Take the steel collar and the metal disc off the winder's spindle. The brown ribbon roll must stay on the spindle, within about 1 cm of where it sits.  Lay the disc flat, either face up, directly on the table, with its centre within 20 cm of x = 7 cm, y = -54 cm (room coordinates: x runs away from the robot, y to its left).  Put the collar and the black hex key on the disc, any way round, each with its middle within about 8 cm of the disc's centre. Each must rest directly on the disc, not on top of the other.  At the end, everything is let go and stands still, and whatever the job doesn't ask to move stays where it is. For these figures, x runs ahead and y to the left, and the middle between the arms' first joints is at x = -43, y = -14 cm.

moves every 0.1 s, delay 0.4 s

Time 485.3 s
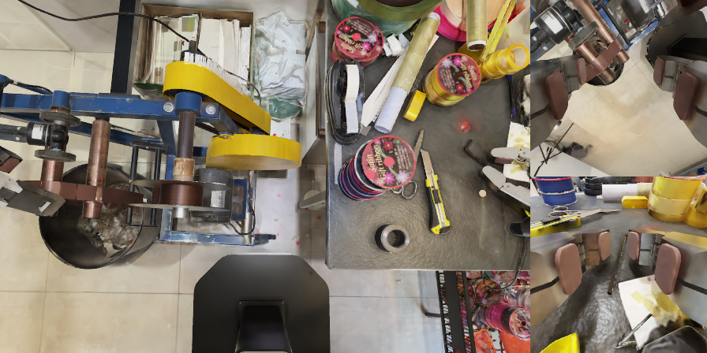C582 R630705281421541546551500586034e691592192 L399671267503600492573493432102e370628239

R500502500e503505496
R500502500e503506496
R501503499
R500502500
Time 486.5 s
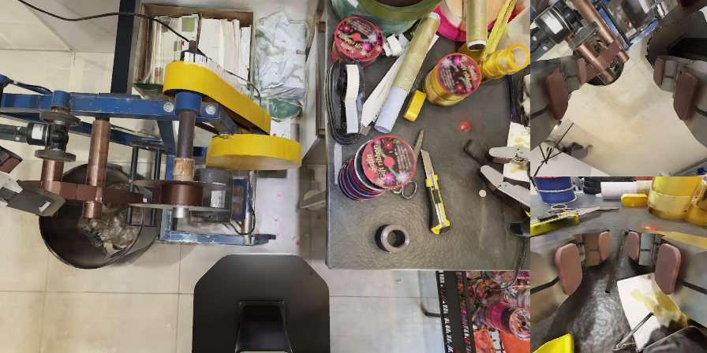C582 R630707282421540546551501586034e692594192 L399671267503600492573493432102e370628239

hold
hold
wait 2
R500501500
R500502500
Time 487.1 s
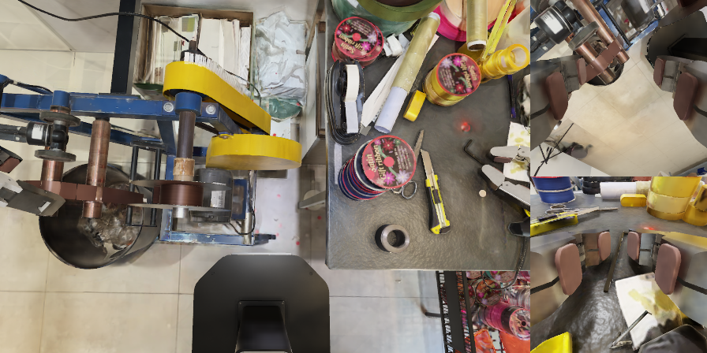C582 R630706282421541547551500586034e692594192 L399671267503600492573493432102e370628239

hold
R500502500
R500503500
R499503499
R500500500
R500500500
R500500500
R500499499
R501498499
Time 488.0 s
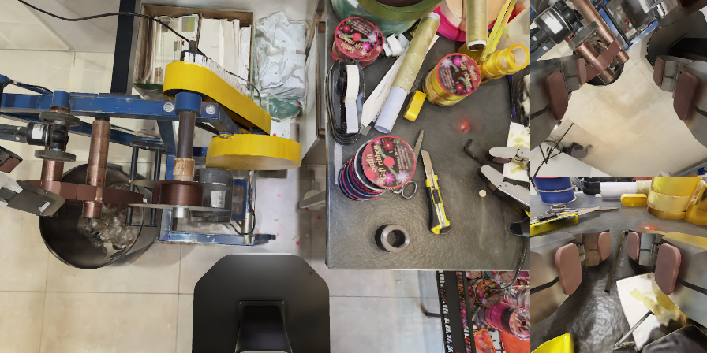C582 R630707282421540547551501586034e692594192 L399671267503600492573493432102e370628239

R501498499
hold
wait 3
R500501501499501501495
R500501501499501501495
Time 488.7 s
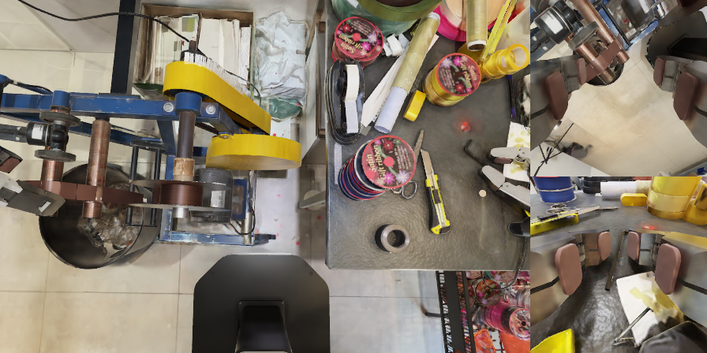C582 R631706282421541547551500586034e692594192 L399671267503600492573493432102e370628239

hold
R499501500
R499501500500500500495
R499500501500500500495
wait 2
